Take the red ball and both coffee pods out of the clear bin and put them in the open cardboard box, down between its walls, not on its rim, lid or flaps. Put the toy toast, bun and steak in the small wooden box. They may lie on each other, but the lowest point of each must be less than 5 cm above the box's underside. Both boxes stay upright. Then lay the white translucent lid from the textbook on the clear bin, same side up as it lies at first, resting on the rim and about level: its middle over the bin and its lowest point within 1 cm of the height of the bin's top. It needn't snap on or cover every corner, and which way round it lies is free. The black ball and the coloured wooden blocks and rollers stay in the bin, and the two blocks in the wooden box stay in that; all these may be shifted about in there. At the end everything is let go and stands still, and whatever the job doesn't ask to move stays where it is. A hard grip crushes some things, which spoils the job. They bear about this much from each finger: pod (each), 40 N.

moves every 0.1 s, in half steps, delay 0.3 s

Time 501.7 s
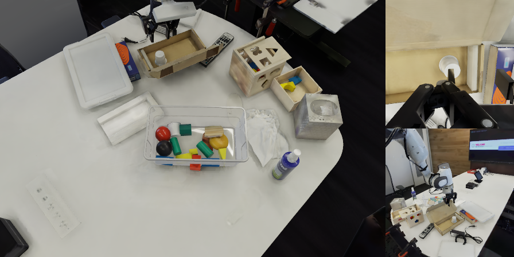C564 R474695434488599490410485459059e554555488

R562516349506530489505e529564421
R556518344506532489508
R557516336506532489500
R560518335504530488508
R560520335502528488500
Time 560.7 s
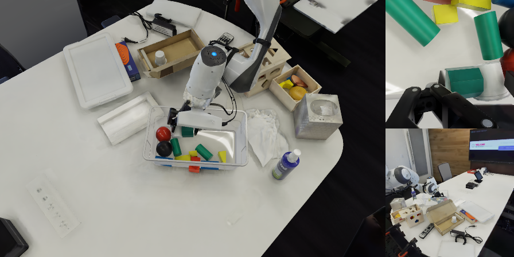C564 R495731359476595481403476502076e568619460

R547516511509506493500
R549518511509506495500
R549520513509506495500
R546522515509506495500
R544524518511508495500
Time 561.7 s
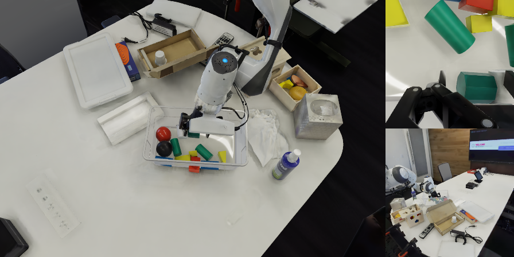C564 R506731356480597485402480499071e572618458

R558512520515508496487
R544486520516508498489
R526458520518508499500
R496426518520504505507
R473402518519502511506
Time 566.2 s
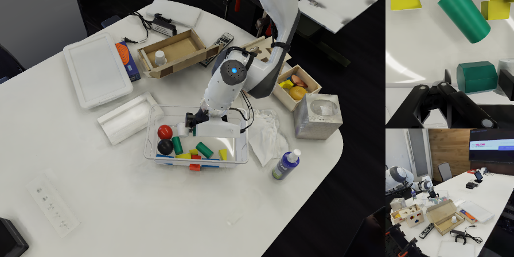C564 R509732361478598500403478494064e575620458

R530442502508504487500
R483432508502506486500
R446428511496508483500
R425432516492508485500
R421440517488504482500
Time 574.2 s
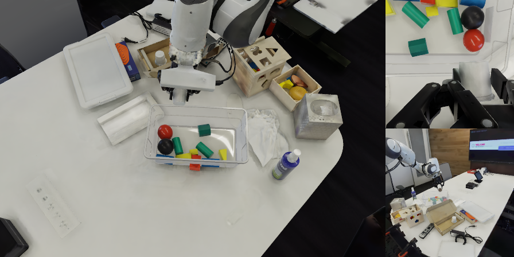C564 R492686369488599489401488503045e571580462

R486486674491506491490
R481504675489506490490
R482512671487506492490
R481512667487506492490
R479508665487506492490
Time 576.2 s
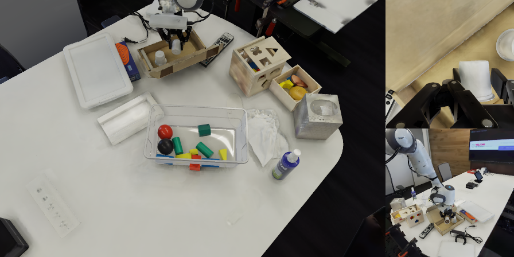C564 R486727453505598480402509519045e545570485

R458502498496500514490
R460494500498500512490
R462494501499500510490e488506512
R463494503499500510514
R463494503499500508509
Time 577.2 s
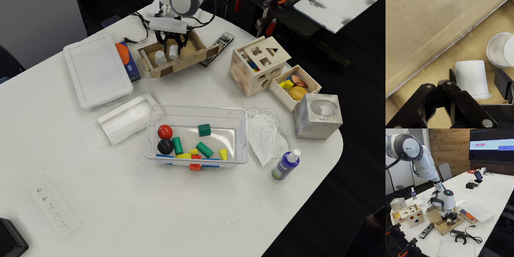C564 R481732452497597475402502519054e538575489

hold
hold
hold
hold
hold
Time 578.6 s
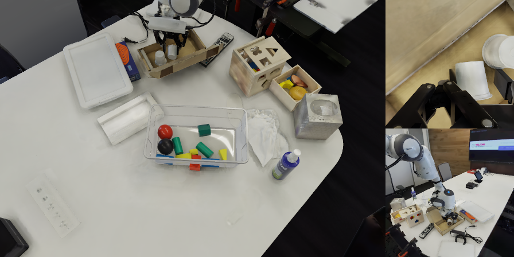C564 R480732452497597475402501519053e538575489

hold
R499460506
R501420510
R500366498500498502500
R509324481497496504500
R518316432495496503500
R527328393495496503500
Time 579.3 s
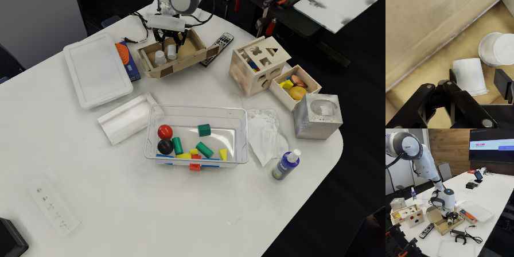C564 R478728453495597476402500519053e540572489

R532368359495494503500
R530406341497494506500
R521428337497494506494
R509434338499494508494
R497442332497494508493
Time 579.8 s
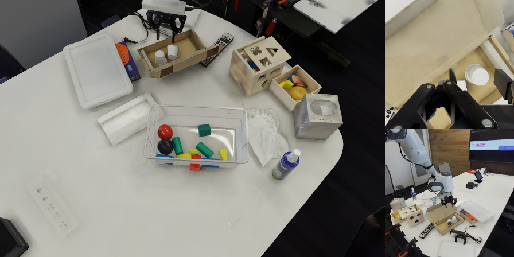C564 R478699437491596473401495516053e554556488

R490452325497494510500
R487482320497494510500
R485510318499494510500
R485542330499494510500
R484566340501494508500
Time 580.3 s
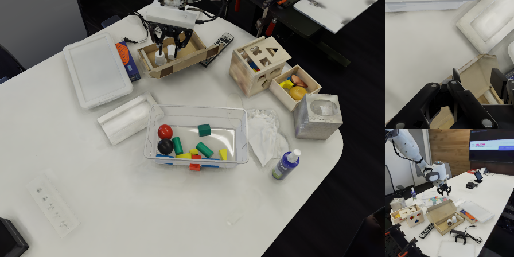C564 R482685406486594470401490513045e564556479

R484584358501494508500
R482590368501494508500
R484594383499494508495
R487592391499494506495
R491588404499496504495
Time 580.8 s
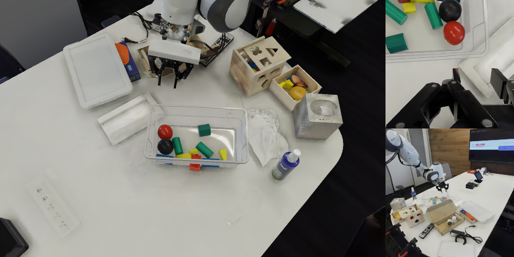C564 R482692379482593469402485511045e566573467

R492584412
R495574419
R498566425
R500546441498494502500
R502528458498494502500
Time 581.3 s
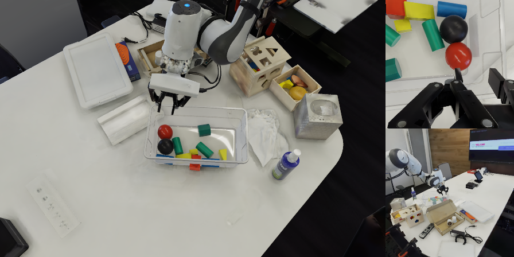C564 R480707365479593469402482511040e564595461

R504516472
R505506478
R508502483
R510502485
R508504489
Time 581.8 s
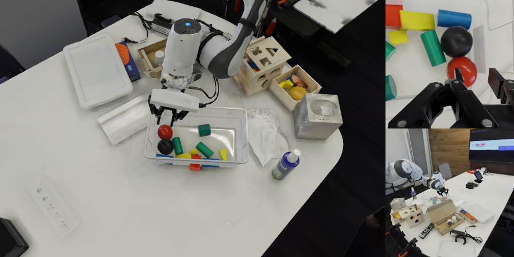C564 R479714359478592468403480510039e562609461

R505504493
R503504496
hold
hold
hold
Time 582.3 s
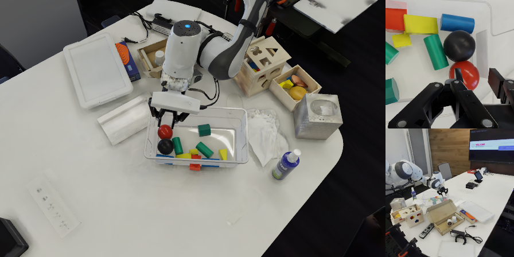C564 R480714357479592468402481508039e562611462

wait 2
R501516494490504499500
R501534490480508499500
R502546488475508503500
R501554490475506507500
R503548494479502509500
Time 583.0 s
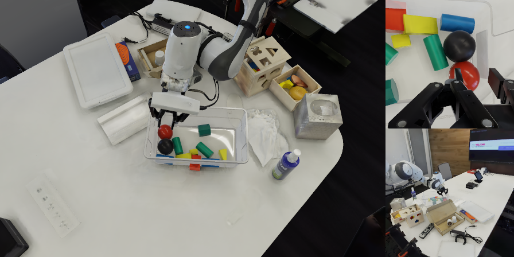C564 R480714357479592468402481509039e562612462

R501536494481498509500
R501526492481496509500
R499518492482496510500
R499508492487496506500
R499504494491496505500
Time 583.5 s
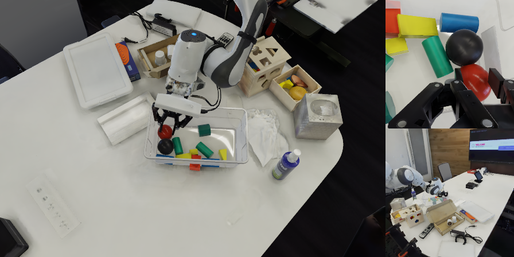C564 R480724356474587458404479516039e562618463

R508500499500496498500
R518500503509496491500
R528500504514496488500
R532498504518498488500
R538496505518500488500
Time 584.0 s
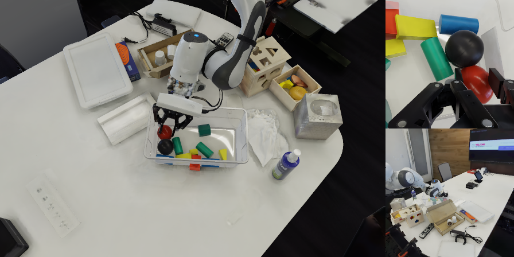C564 R480725355472585454404478517039e562621463

R542498506518500490500
R541502508516500490500
R537504511515500492500
R534506515515500492500
R534506517515500494500
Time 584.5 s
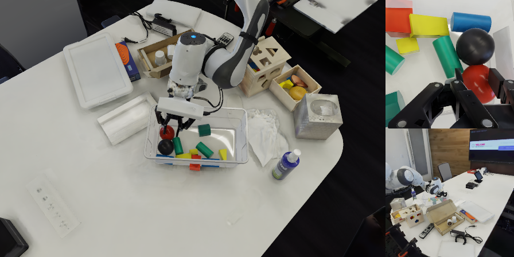C564 R484725355479590461402483514039e563619462

R534506515515500494500
R536508515515500494500
R538508517515500494500
R536510517515500496500
R536512519515500496500
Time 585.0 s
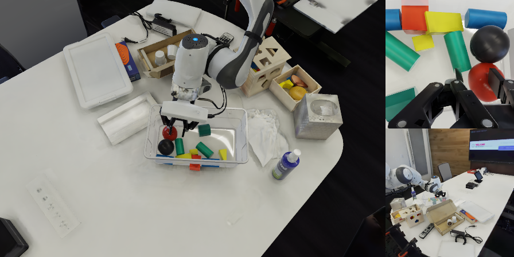C564 R489725355483593466402487513039e564618461

R534512519515500496500e507476495
R532512519515500496500e505478495
R532512519513500496500
R534514517509500495500
R534516515509500495500
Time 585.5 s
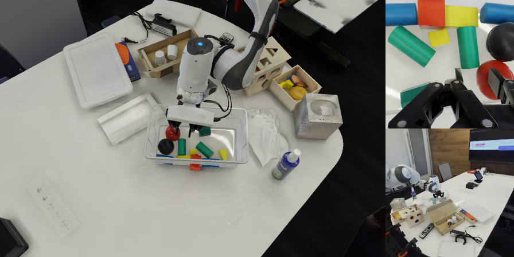C564 R495726355485595473401488512039e566617460

R520498519511500495505
R503478521512500498505
R489456523519498507527
R481436522524498516522
R477440519522498515527
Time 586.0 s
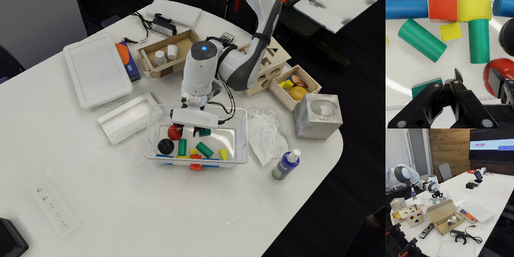C564 R498728357487597477401490511042e567617460

R480452515516498514519
R488474514511500510510
R492488513507500505500
R501496510
R503496506
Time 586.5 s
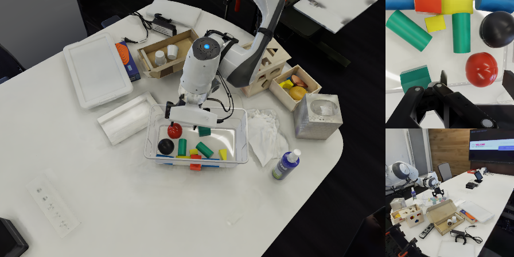C564 R494720359481597488402482509073e567613459

R506496503
R504494503
R506494503
R506496503
R504496503
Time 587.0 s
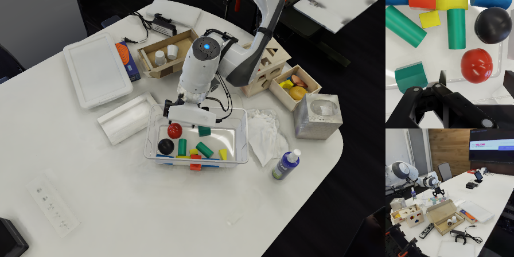C564 R493719361480597490402481509074e568613459

R501496504
R501496504
R501498504
hold
hold
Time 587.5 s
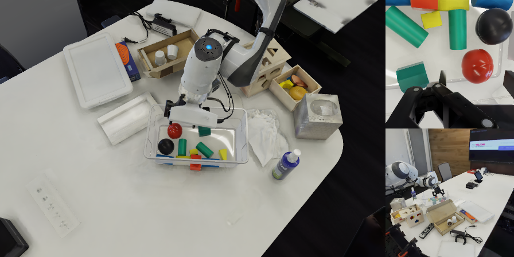C564 R493719360479597490402480508074e568612459

hold
hold
hold
hold
R480516495493500507500
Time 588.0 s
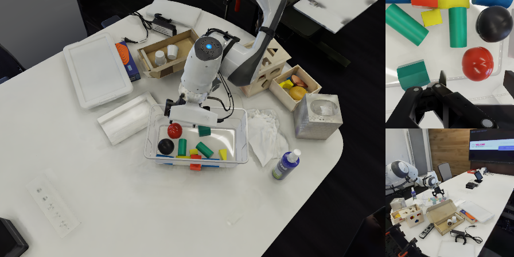C564 R493718361479597491402480509074e568611459

R463534493486500512500
R458552494480500515500
R464568497478500515500
R472568496480500513500
R481562493481500509500
R485548490481500507500
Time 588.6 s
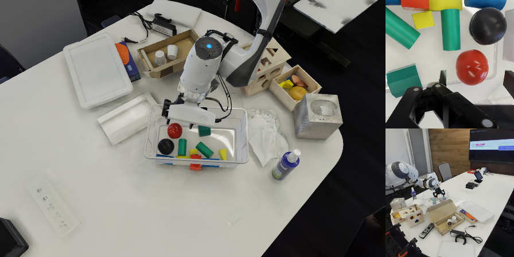C564 R490721361475596486403476509074e568613459

R486540488481500505500
R490526486484502502500
R494518487488502500500
R496512485488502498500
R498508486490502497500
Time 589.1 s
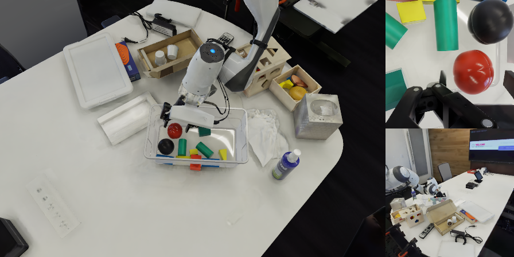C564 R487730362468592480405469510074e568619460

R498510486490502497500
R498510486490502497500
R498510486490500499460
R497510490494500499460
R499508494496498499460
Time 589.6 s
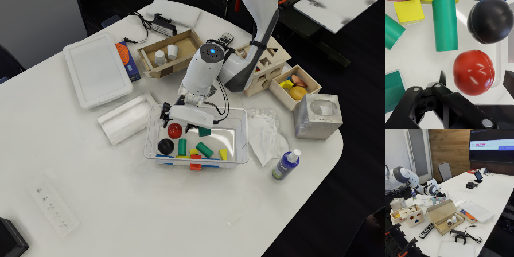C564 R486731362467592478406469512074e568620460

R501502496498498500460
R501498496500498500460
R502500498500498500460
R502500500502498500460
R502500500502498500460
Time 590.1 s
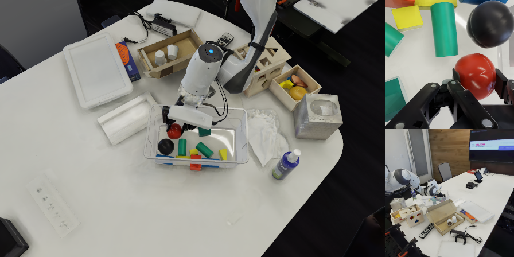C564 R486732361468591475405470514046e567622461

hold
hold
hold
hold
hold
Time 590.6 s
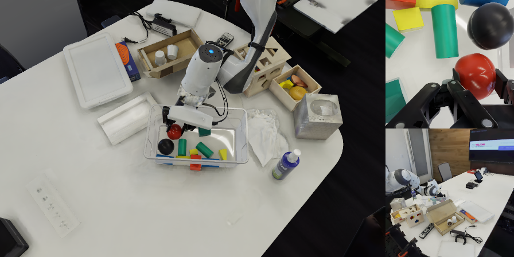C564 R486732360468591475405470513046e567622461

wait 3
R506486503507500495490
R510472503511500491490
R516452502516500490490
R516434502520500489490
R508404501515502492490
R502378500511502495490
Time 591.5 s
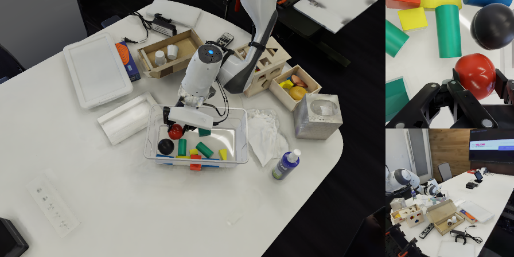C564 R487732360469592476405471512046e567622461

R498354514508504497490
R499340534509504495490
R505344565511506491490
R512350590512508490490
R518374618512508488490
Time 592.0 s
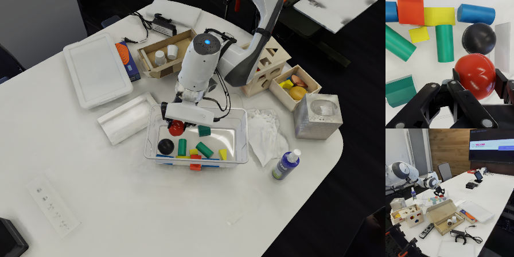C564 R488714356475595481403476510046e568610459

R525392635512508488490
R531416654510508485490
R535432667510510483490
R537450681508510483490
R536460691506510483490
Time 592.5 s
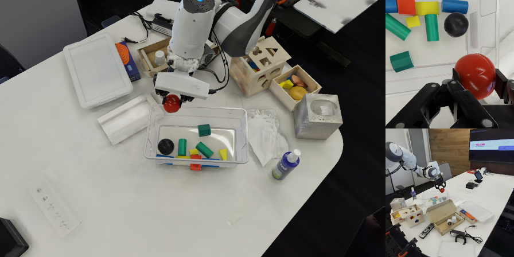C564 R486691367479597486403480512046e571585460

R536472701506510483490
R536478705504510482490
R536476707503512482490
R534472705503512482490
R532470704501512482490
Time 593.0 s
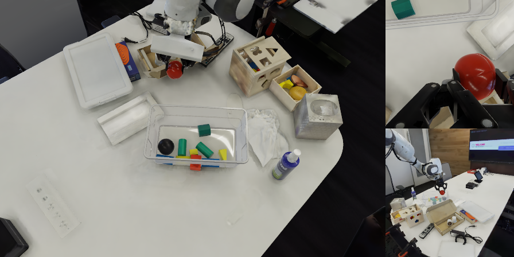C564 R488685396489599493402490516046e573564469

R530472700500512484490
R531494698500510484490
R531518694500510484490
R529564668500510486490
R522602643499510490490
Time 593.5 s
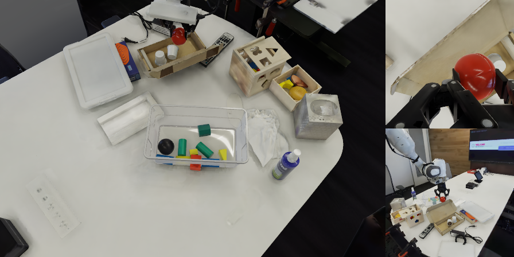C564 R491685432500600499403500522046e572550480

R515626593499508494490
R504640555501506496490
R495634522502504498490
R487622504502504500490
R480580495
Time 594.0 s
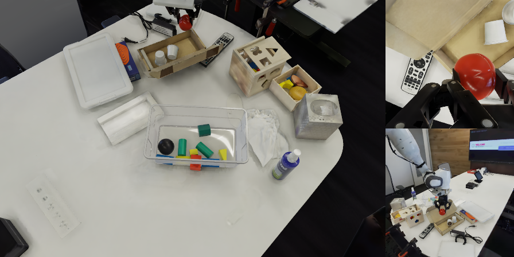C564 R496700460511599500404511527046e565550485

R477542495
R476510497
R478494497497504504490
R484490500
R494492503
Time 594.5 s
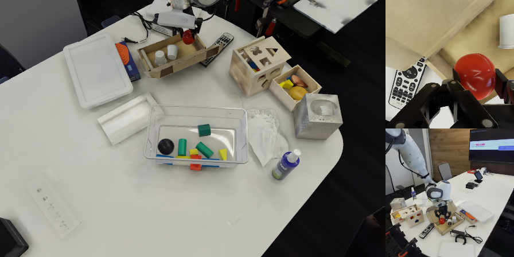C564 R498719461514599502405513529046e557562479

R502518502497500504490
R506542501495500507490
R510558503495500509490
R509566509497498510490
R508562513497498508490
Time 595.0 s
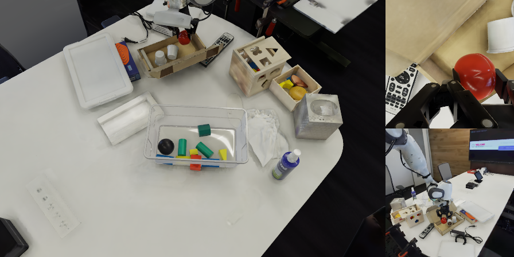C564 R494719460511599499405511530046e555563479

R505554511497498508490
R503538508
R501522506
R500512502
R500508500
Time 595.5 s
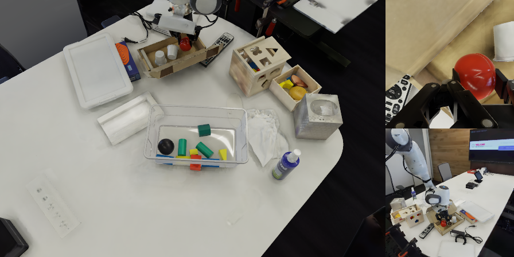C564 R495728460506600495405507530046e551568479

R502508500502498500520
R504510503502498500520
R504510503502498500520
R502508502502500500514
R500506502502500500505
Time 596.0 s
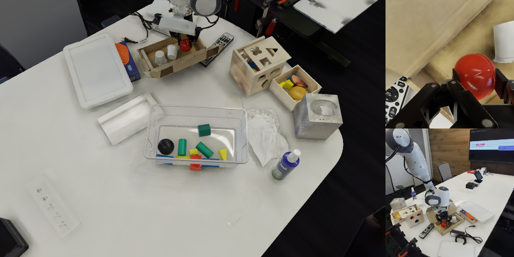C564 R495730461505600495405506529048e550569480

hold
hold
hold
hold
hold
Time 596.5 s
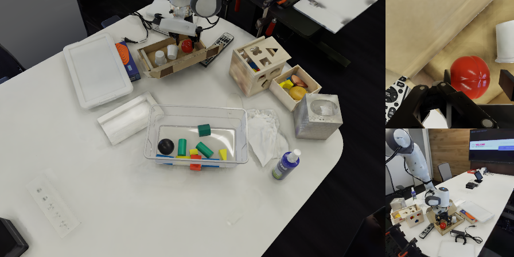C564 R495731461505600495405506529065e550570479

R497498504
hold
hold
hold
hold
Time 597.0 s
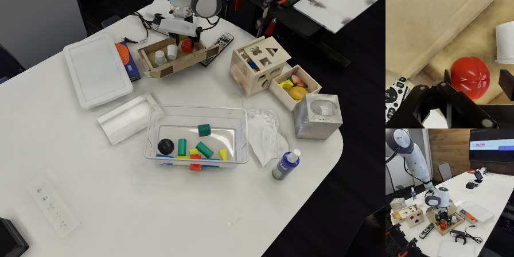C564 R495731461505600495404506529064e550570479

hold
R510464501
R516426504
R500376498500492500500
R487334492498482498500
R443348478498472498495
R403380472501464496495
